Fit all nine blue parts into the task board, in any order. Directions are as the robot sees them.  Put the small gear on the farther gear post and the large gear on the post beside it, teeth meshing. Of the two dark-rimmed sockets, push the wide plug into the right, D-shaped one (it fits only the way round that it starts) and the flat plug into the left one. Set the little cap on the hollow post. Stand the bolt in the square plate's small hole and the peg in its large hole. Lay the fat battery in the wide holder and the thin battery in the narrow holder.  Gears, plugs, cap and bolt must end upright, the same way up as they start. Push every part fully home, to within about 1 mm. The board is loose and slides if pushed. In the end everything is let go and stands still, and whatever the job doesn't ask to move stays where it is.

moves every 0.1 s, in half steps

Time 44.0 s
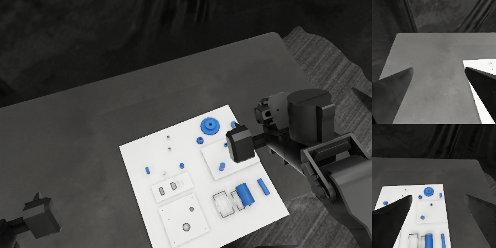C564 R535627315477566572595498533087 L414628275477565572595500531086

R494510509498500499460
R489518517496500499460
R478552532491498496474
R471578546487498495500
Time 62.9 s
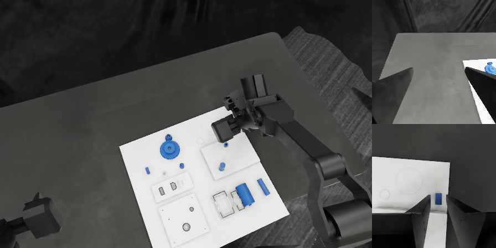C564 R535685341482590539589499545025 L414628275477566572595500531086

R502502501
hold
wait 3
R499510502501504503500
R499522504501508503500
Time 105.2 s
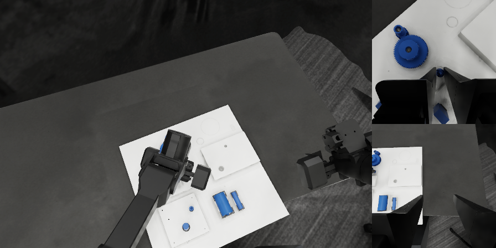C564 R573646301482584551594499534050 L492691311517590541593499463010

L446468474513490494491
L437476468513490494491
L445482471510490496491
L466498482508494497491
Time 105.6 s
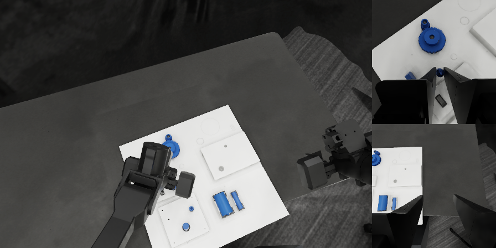C564 R573646301482584551594499534050 L480686306517585549595499469010

L484512491505496498491
L494510498
hold
hold
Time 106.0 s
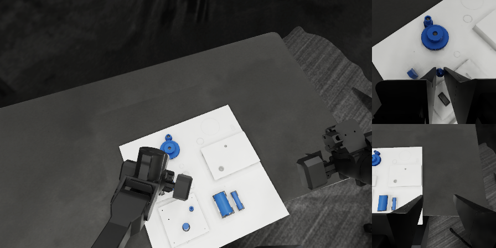C564 R573646301482584551594499534050 L479687306517584551595499470010

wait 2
L501504498
L502506501
L500506500
L500508500
L498508499
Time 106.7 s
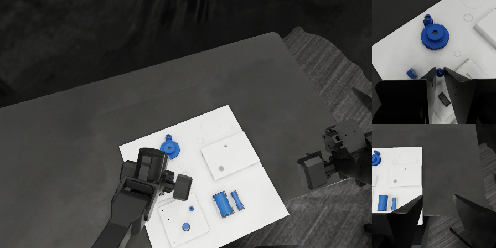C564 R573646301482584551594499534050 L479688306517584551595499470010

L500506500
L501504503
L501504503
L501502503495500502491
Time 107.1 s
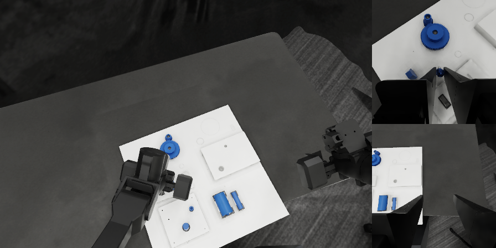C564 R573646301482584551594499534050 L480689306517584551595499470010

L499502504490500503491
L499504502488500504491
L500504500485500505491
L499504502488500504491
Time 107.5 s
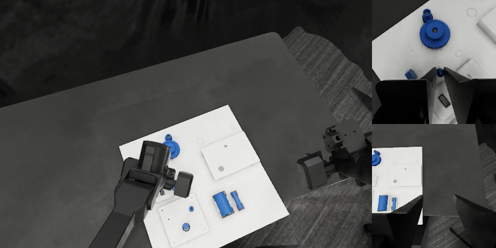C564 R573646301482584551594499534050 L480689306515588544595499470010

L500506504490500503491
L500508500
L499508497
L498510495
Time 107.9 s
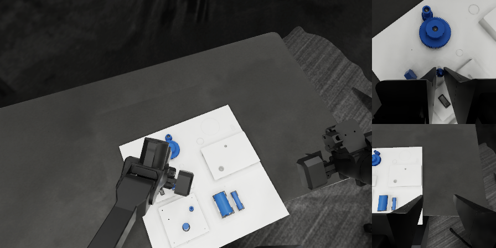C564 R573646301482584551594499534050 L480690307514590541595499470010

L498510495
L498514495
L498516495
L498514495
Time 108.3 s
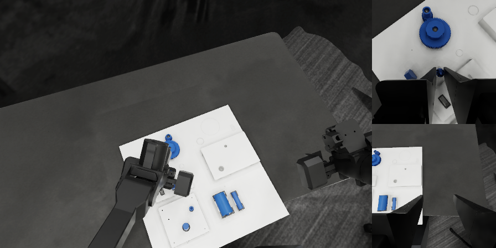C564 R573646301482584551594499534050 L480690307514589542595499470010

L500500500500500500491
hold
L501504498
L500504500
L498502499500500500516
L497498501500500500516
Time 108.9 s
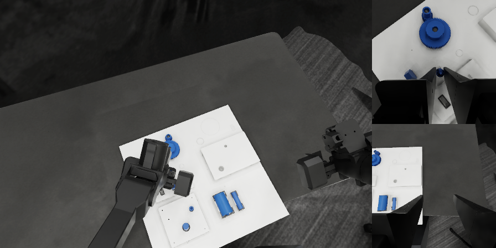C564 R573646301482584551594499534050 L480690306515590542595499470019

L500498500500500500515
L500494500
L499478502
L497464501500498500500
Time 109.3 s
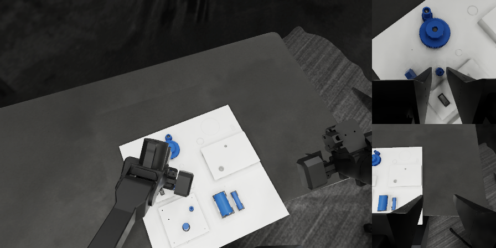C564 R573646301482584551594499534050 L480688306514590542595499470023

L484468502500478500500
L469478507500460500500
L453490509498440499500
L444492512499432497500
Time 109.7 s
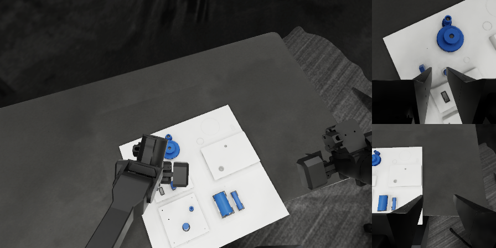C564 R573646301482584551594499534050 L473684307501590543600499499023

L448500511499438497500
L458506509498450499500
L476512506498470499500
L488514502501480498500
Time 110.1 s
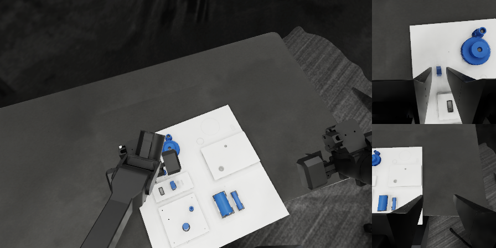C564 R573646301482584551594499534050 L466686308488591541596499529023

L496508500500492500500
hold
hold
hold
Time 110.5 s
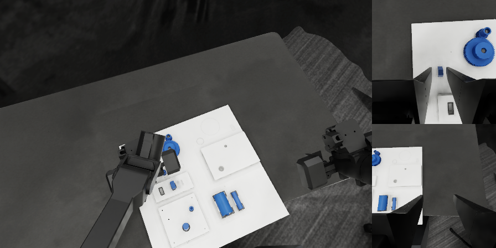C564 R573646301482584551594499534050 L465687308487591540595499532023

hold
L501510503502496501500
L505522504503494499500
L504526501
L500520500
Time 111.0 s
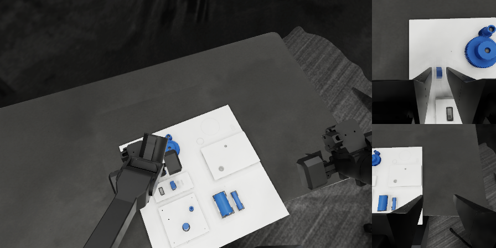C564 R573646301482584551594499534050 L466690308486590541594499534023

L500512500
L500506500
L500502500500500500477
L500502500500500500477
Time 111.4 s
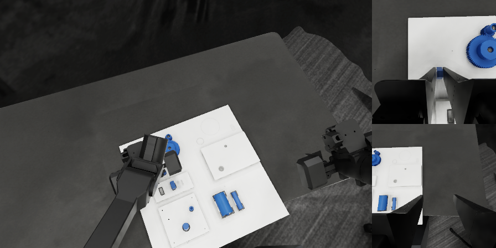C564 R573646301482584551594499534050 L466691308486590541594499534009

L498502499499500502489
L498502499499500502494
L500500500500500500494
L500500500500500500494
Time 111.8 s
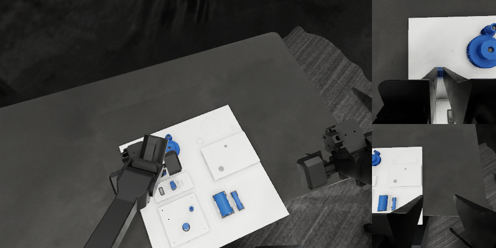C564 R573646301482584551594499534050 L466691308486590541594499534007

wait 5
L502492494
L506482490497500501494
L526476461490498504494
L542474439484498508494
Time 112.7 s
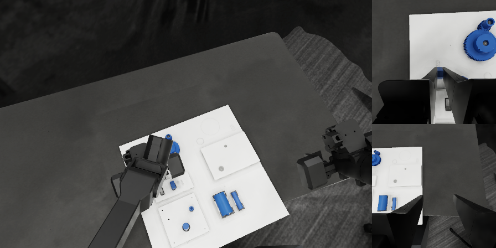C564 R573646301482584551594499534050 L469688303484592537594503534007

L547482433484498508494
L541490435486498507494
L527502459491498505494
L515512480494498504494
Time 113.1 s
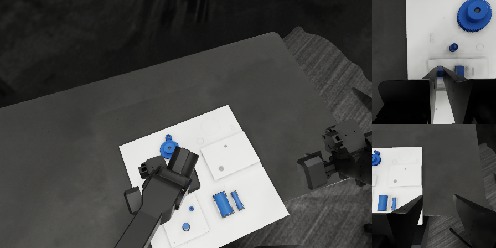C564 R573646301482584551594499534050 L476687292479593529593510535007

L502510494
hold
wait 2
L502500501
L502504501501502498494
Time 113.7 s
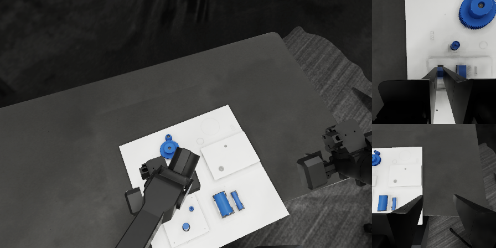C564 R573646301482584551594499534050 L476688292478594528593511535007

L502504501
L501508498
L500506500
L503504499
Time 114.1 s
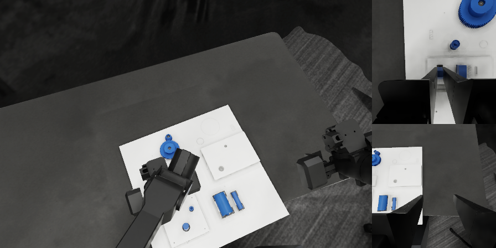C564 R573646301482584551594499534050 L476689292479594528593510535007

L504502501
L504502501
L501502503502500494494
L499502504504500489494
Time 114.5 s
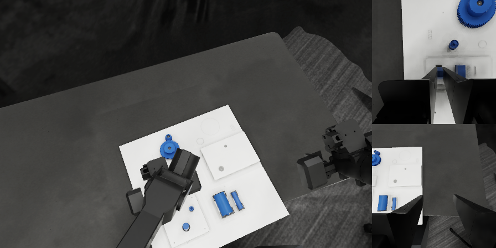C564 R573646301482584551594499534050 L477689292481594529593508535007

L497504503509500489494
L497502503512500487494
L498504499514500493494
L501504496514500497494
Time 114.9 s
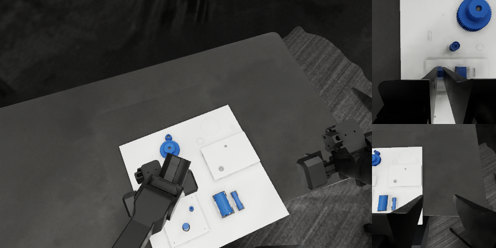C564 R573646301482584551594499534050 L476690293487592536594499535007

L501506498512500503494
L498508499507500503494
L501508498506500502494
L499508497
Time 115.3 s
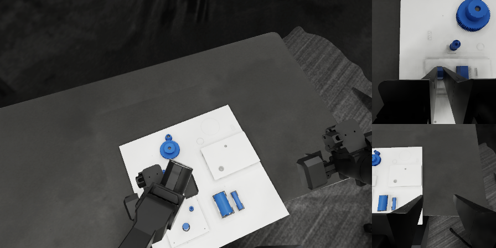C564 R573646301482584551594499534050 L476691292486590542594498535007

L499508497
L498510495
L500510496
L499512493
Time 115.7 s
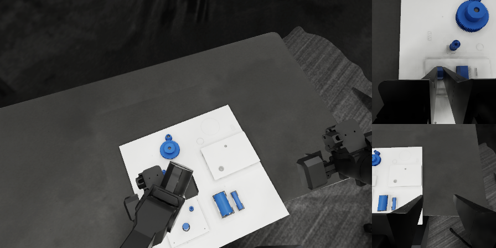C564 R573646301482584551594499534050 L476691292486589543594498535007

L500500500500500500494
L500500500
hold
L501504498
